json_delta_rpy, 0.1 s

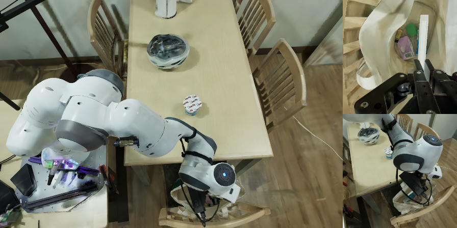R 580 -265 81, -1 0 -100, -15 99 0, 9. Camera 404 -384 1111, 6 45 -89, 99 -14 0

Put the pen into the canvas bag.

{"arm": {"grip": 0.04}}
